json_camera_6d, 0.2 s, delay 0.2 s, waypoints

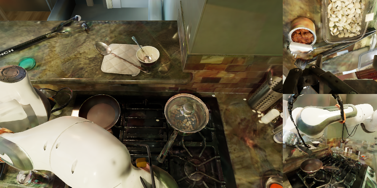R -486 131 710, -45 54 72, -20 72 -66, 87. Camera 875, -1 -54 -84
{"arm": {"position": [-0.486, 0.131, 0.710], "rotation": [0.872, 0.441, 0.213, -0.201, 0.719, -0.665], "gripper": 0.087}}

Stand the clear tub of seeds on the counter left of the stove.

{"arm": {"position": [-0.478, 0.136, 0.707], "rotation": [0.870, 0.453, 0.194, -0.213, 0.700, -0.682], "gripper": 0.088}}
